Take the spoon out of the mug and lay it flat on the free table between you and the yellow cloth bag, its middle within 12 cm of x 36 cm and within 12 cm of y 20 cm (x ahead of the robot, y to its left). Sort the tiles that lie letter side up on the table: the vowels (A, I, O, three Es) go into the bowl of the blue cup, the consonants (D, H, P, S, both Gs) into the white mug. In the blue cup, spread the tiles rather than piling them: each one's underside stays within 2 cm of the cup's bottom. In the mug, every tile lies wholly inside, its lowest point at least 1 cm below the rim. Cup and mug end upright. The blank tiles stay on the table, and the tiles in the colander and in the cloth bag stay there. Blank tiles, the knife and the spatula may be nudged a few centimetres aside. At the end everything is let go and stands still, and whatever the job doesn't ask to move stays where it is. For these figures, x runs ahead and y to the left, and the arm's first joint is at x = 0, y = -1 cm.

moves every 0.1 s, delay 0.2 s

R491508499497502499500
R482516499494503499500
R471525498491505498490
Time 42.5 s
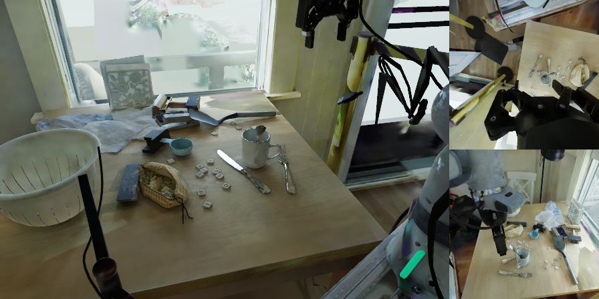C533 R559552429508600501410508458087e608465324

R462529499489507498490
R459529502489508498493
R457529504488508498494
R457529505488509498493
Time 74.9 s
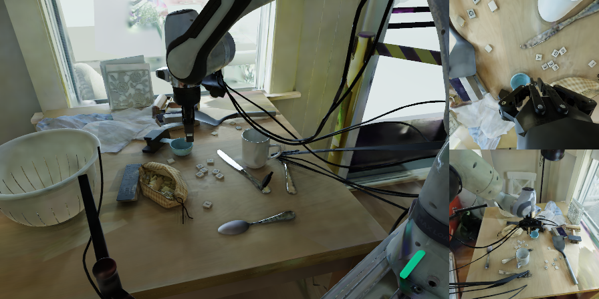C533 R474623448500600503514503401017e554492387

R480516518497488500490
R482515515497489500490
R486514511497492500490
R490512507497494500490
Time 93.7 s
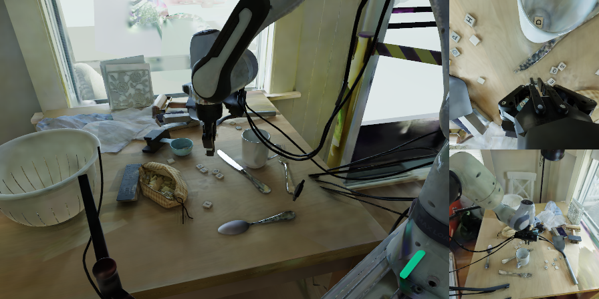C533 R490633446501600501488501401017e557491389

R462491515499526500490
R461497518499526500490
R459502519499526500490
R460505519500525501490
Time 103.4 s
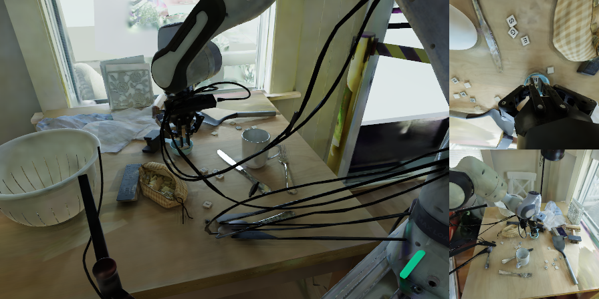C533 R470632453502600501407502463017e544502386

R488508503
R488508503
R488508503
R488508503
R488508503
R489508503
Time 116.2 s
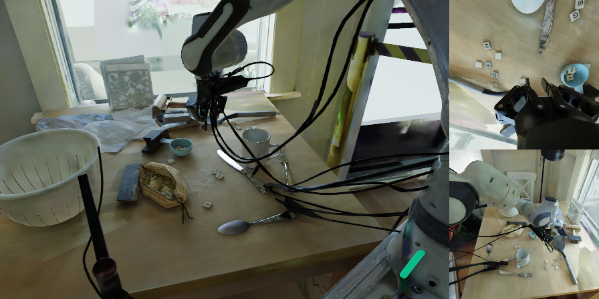C533 R490629477501600502422502438037e554503397

R530500532499515502500
R529503533499515502500
R527507534499515502500
R524510533499514502500
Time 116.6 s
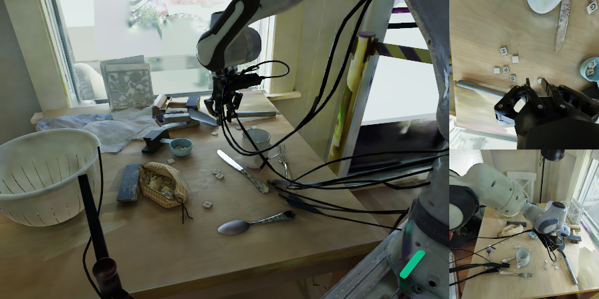C533 R502629486501600501414501449037e558503400

R519510529499512502500
R511514522499511502500
R504516515499510502500
R499515511499508502500
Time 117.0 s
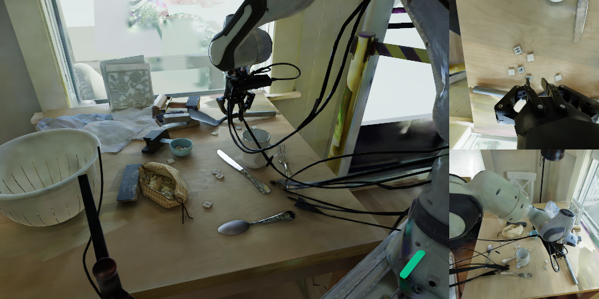C533 R511633494501600501409501459037e560506403

R496513508500506502500
R494511508500505502500
R494509508500504502500
R494508509501504502500
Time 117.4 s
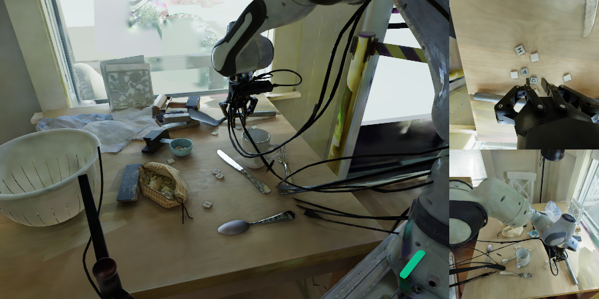C533 R513638495501600500406501465037e560510406

R495507508501504502500
R495507508501504502500
R495507508501503502500
R495507507501503502500
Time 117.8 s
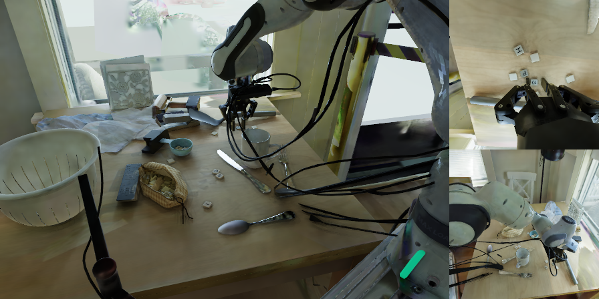C533 R513641495502600499406501467037e559512406

R496507507501503502500
R496507506501503502500
R496507506501502502500
R496507506501502502500
R496507506501502502500
R496507506501502502500
R496507506501502502500
R496508506501502502462
R496509506501502502462
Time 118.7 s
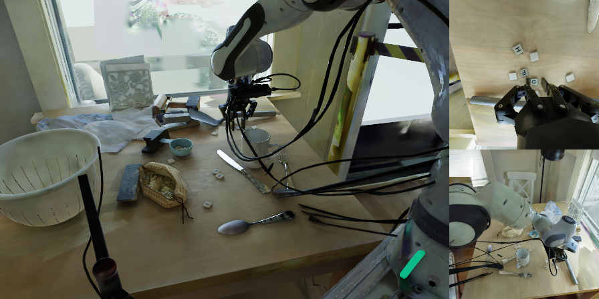C533 R513641496501600499405501468037e559513406

R497510506501502502466
R499510505501501501477
R500510504501501501483
R500510504501501501483
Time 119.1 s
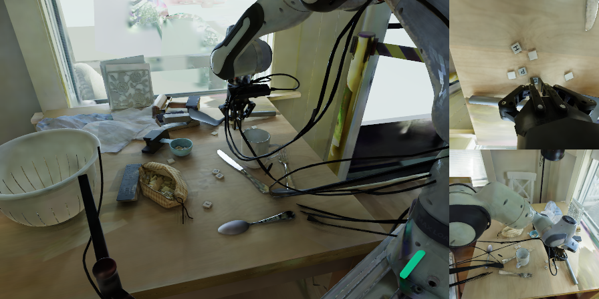C533 R512641496500600500405500468017e559513407

R500499504501501501483
R501488503
R504473491501499501490
R507459478501496501490
R511447458500494501490
R516439441500491500490
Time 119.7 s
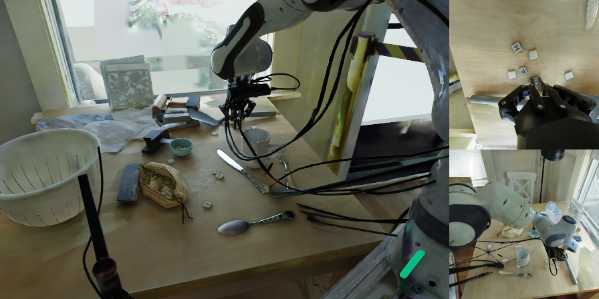C533 R512640496500600500405500468017e560511406

R515451448500492500490
R517457448500492500490
R519464449501493500490
R520467448501492500490
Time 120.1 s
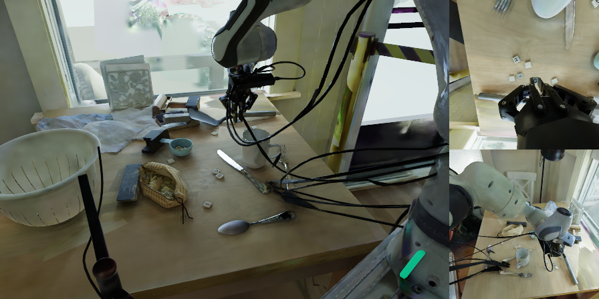C533 R512628486500600500407500463017e562499399

R517472456501493501490
R516471455501493501490
R516471453501493501490
R517470448501492501490
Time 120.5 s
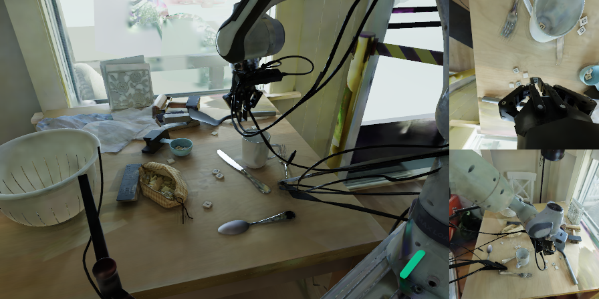C533 R515622475500600499409500459017e565488392

R514473456501493501490
R515475454501493501490
R516477452502492501490
R518479447502492501490
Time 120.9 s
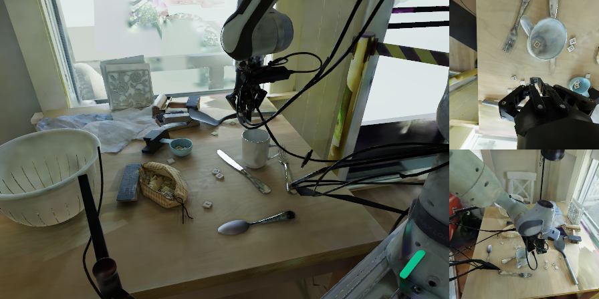C533 R518617464500600499411499455017e569481384

R515482456502493501490
R515489457502493501490
R515497458502493501490
R513510466501493501490
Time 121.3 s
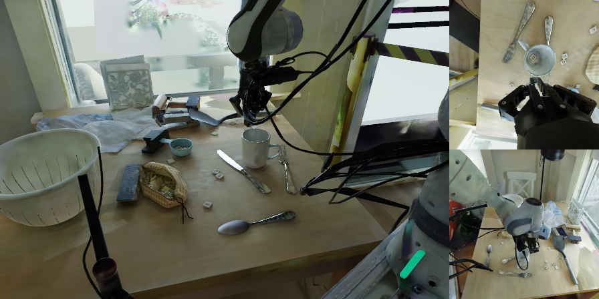C533 R520614453500600499413499450017e572475378

R510517475501494501490
R507519485501495501490
R504516492501496501490
R502515495501497500490
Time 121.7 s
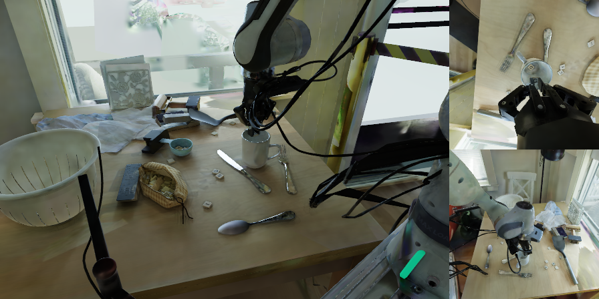C533 R522618444500600499415499447017e574474375

R501513497
R500511497
R500509498
R499507498
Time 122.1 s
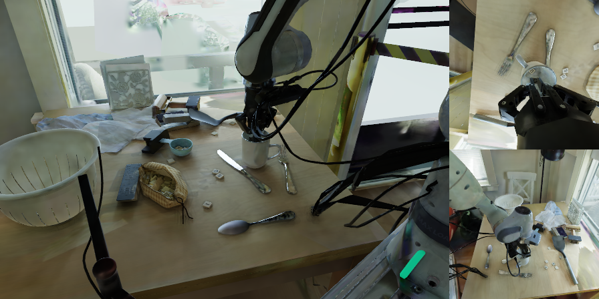C533 R523623443500600499416499446017e572475377

R499506499
R499506499
R499505499
R499504499
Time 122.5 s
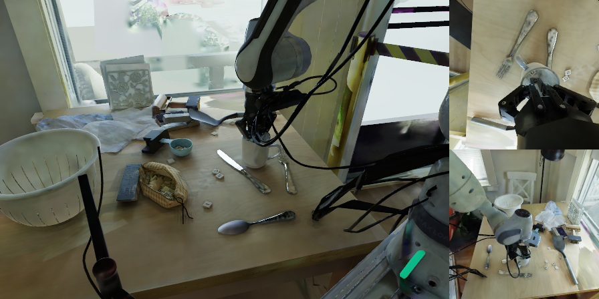C533 R523627443500600499416499446017e571477379

R499504499
R500504499
R500504498
R500504498
R500504498
R500504498
R500504499
R501504496
R502504494
R502503494501498501514
R502503494501498501512
R503490493501498501512
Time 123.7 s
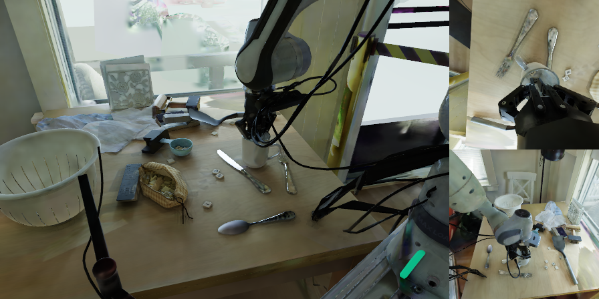C533 R523627443500600500416499446017e571477379

R505478492
R506465492
R506451493
R507450502500497499508
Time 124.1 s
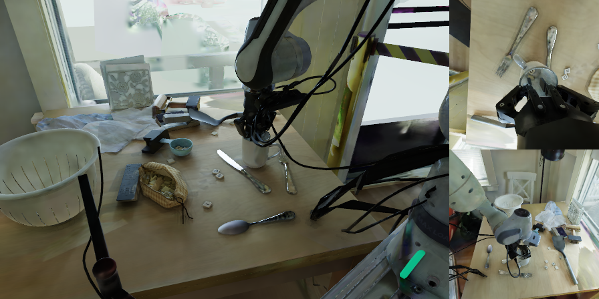C533 R522625444499600501416499445029e571476378

R509455512500496499508
R511470526500494499505
R513484538500493499500
R513495545499493499500
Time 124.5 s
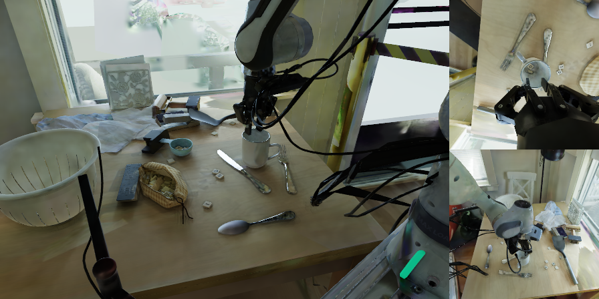C533 R522614446498600501417499444037e575473374

R510506547499492499500
R507515547498492499500
R504521547498492499500
R502516534498494499500
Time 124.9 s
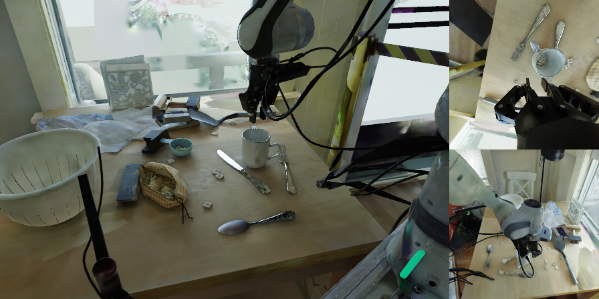C533 R526612458499600502420500440037e575475377

R501520532498494500500
R501523531498493500500
R501527534499492500500
R500521527499494500500
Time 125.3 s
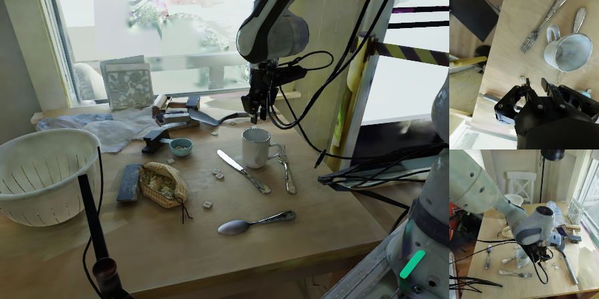C533 R528619468499600502423501436037e572481386

R499525524499494501500
R498526520500494501500
R497527519500494501500
R497525517500495502500
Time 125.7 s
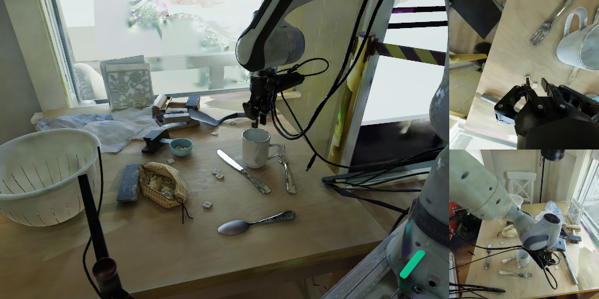C533 R529628475501600500427501432037e570488393

R497519515500495502500
R496515512501496502500
R496511510501497502500
R495508507501497502500
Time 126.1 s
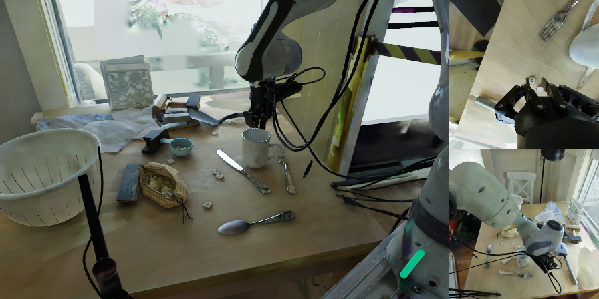C533 R530636478501600500429501429037e568493398

R495506506500497502500
R496505506500497502500
R496505506501497502500
R497505506501497502500
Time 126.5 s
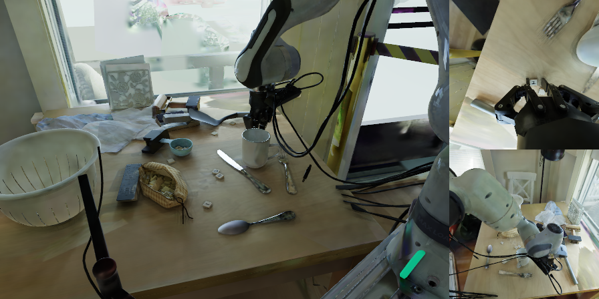C533 R530640479501600500430501428037e567496400

R497504505501498502500
R497504505
R497504505
R497504505
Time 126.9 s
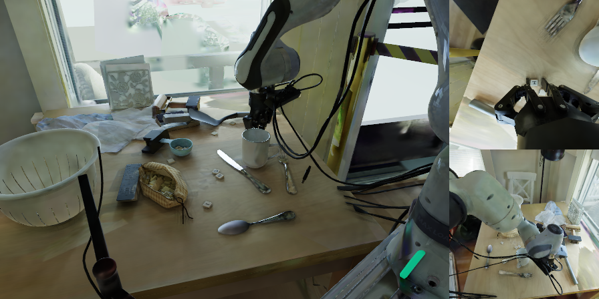C533 R529641479501600500431501428037e567497401

R497504504
R497504504
R498503503
R498503503
R498503503
R498503503500498501462
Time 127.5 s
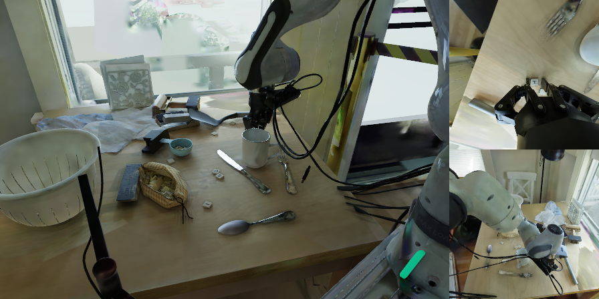C533 R529641479500600500431500428037e567497401

R498503503500498501462
R499501502500499501466
R501502501500499501477
R502502501500499501482
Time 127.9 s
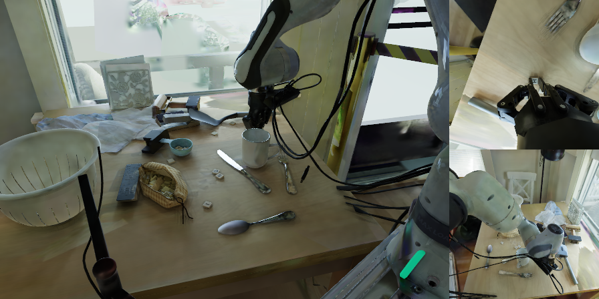C533 R528641480500600501432500427020e568497401

R502502501500499500482
R502489500500499500482
R502476500
R502456490
R501437479
R501426460
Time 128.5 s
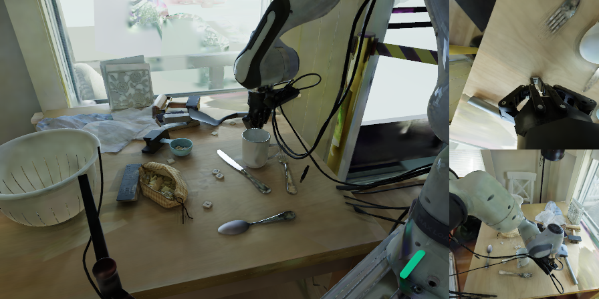C533 R528640480499600501432500427017e568496401

R504439459
R505441447
R506447436498500499490
R506448426
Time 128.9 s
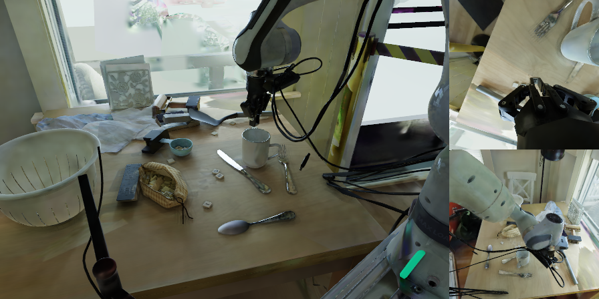C533 R525625477498600502433500426017e571488394

R507458438
R508465440499500498490
R509472442
R509477442
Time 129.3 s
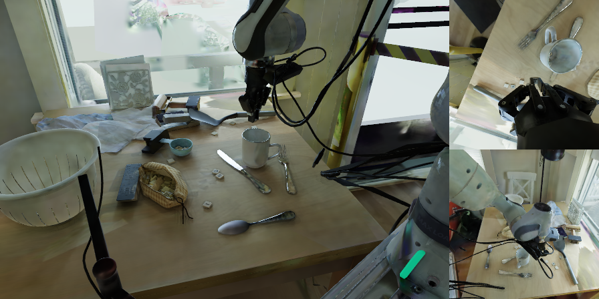C533 R523615463497600501434499425017e574478383

R508487445
R508496449
R508509462
R508517474
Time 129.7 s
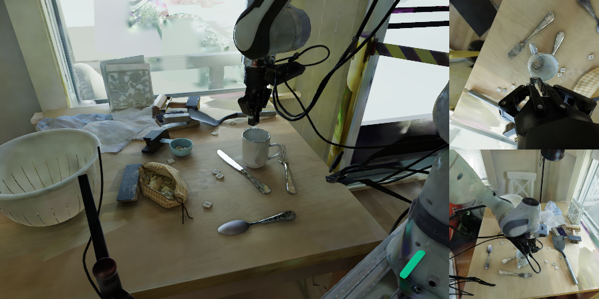C533 R522612450498600500435499424017e576473376

R508519484
R506519489
R504517492
R504513494
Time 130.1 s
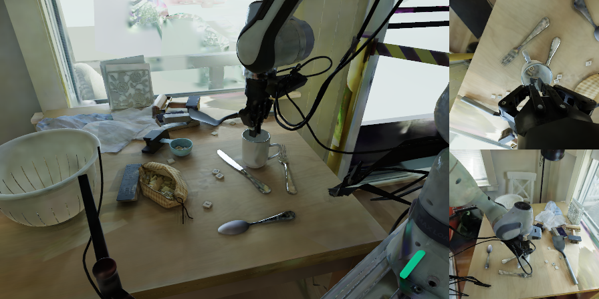C533 R523618443499600500435499424017e575473375

R503510495
R503507495
R503505496
R503505496
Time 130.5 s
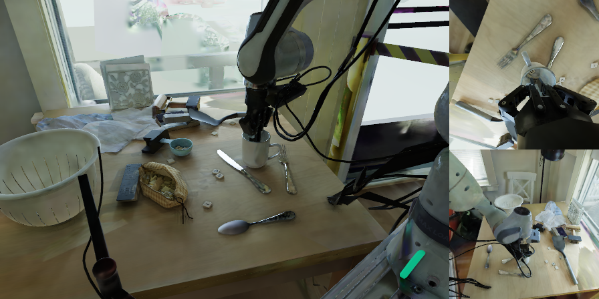C533 R523624443499600500435499424017e573475378

R503505496
R503502497
R503500497
R503498497
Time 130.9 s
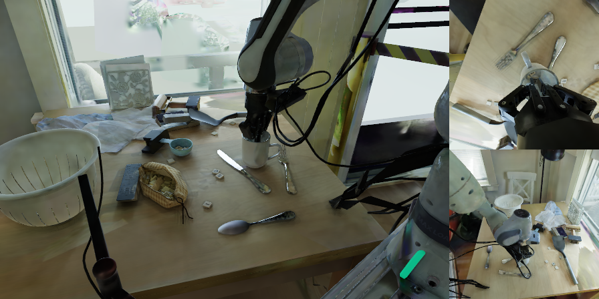C533 R523626442498600500435499424017e572477380

R503498497
R503498497
R503498497
R503498497
R503498497
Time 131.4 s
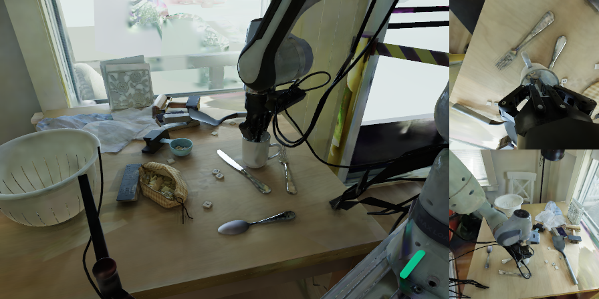C533 R523627443499600500434499425017e572477380

R503498497
R503498497
R503498496
R503498496
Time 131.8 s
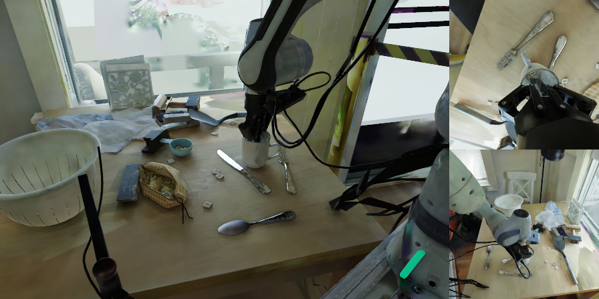C533 R523627443499600501434500425017e572477380

R503498497
R502498498
R501498500
R500498501
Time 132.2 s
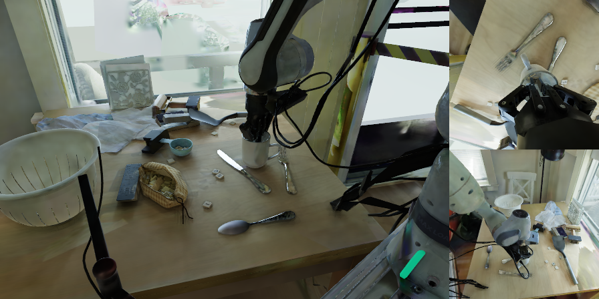C533 R524627442499600500434500425017e572476379

R499497501
R499498501
R501498499
R503498497
R503498497500499500514
R502498498500499500512
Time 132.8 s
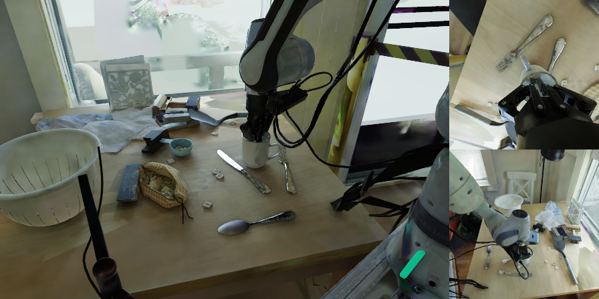C533 R524627441499600500434500425017e572476379

R501486500500499501512
R500474501
R499460498
R497448495
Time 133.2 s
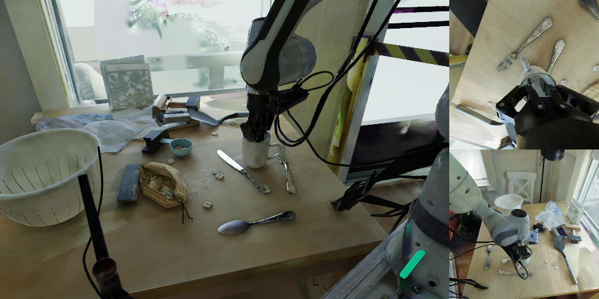C533 R525625441499600501434500425029e573475377

R488450486499499500508
R479456478499499500508
R470474470498499500505
R464489466
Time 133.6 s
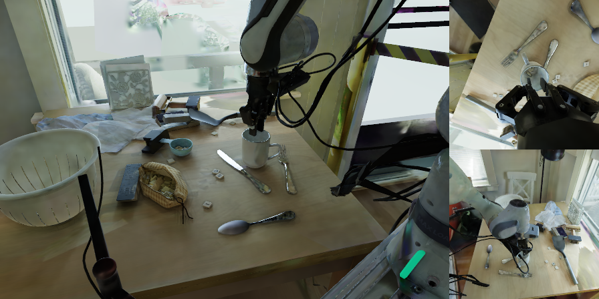C533 R523612441499600502434501425034e577471370

R468499470
R469512473
R470521476
R469528478
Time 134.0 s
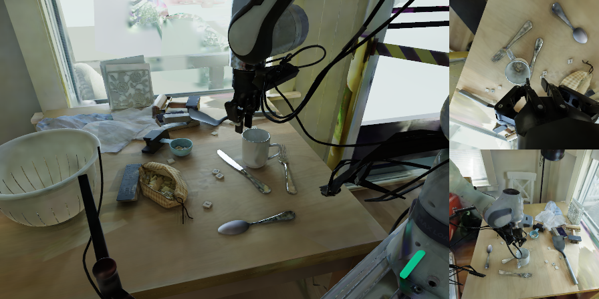C533 R513607433498600502435501424037e578469365

R470538482499499499500
R471545487
R472548491
R477550496
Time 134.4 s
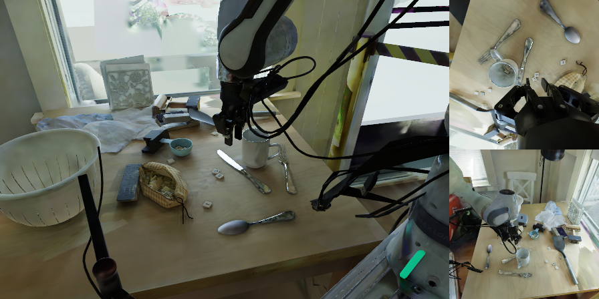C533 R506613425499600501435501424037e573471367

R480548501
R484544504
R486538507
R488531507
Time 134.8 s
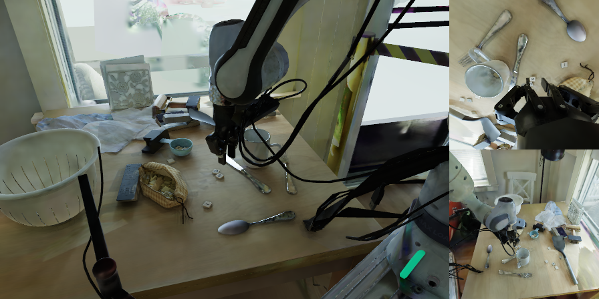C533 R502626421500600501435501424037e566476373

R488526508
R489522507
R490520507
R491518507
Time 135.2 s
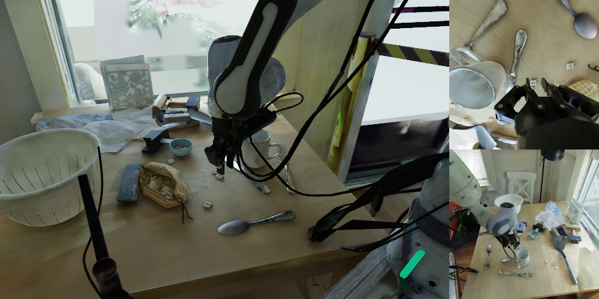C533 R501633421500600501435500424037e562480377

R491518507
R491518507
R491518506
R491515506
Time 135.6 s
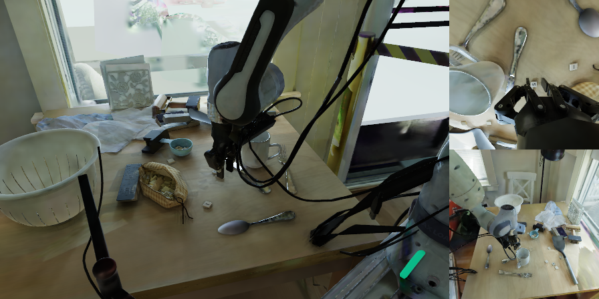C533 R501636421500600501435500424037e560482378

R491512506
R492510506
R492508507
R492508506
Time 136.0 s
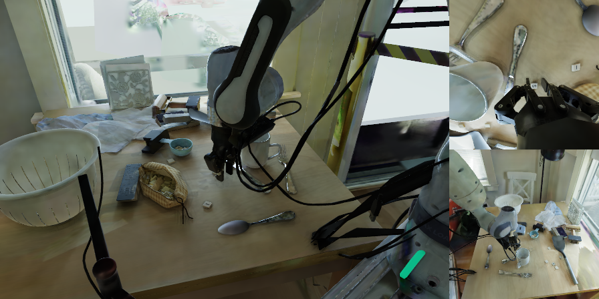C533 R501638421500600501435500424037e559483380

R493508505
R495506504
R497504502
hold
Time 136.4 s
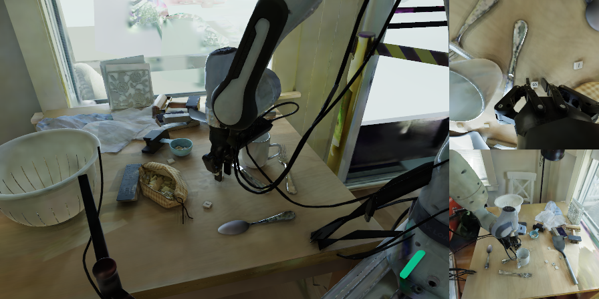C533 R500640422500600501435500424037e558484380

hold
R501498499
R501498499
R501498499
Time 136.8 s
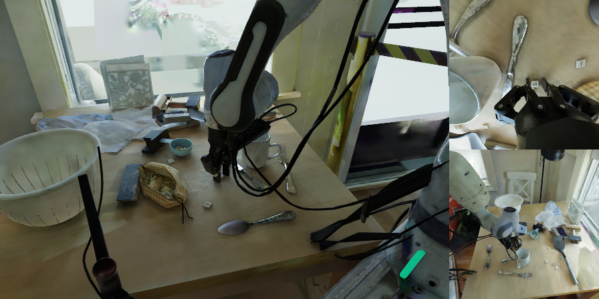C533 R499641423500600501435500424037e557486381

R501498499
R502498499
R502498499
R502498499
R502498499
R502498499
R501498499
R501498499
R501498499
R502498499
R502499499
R502499499
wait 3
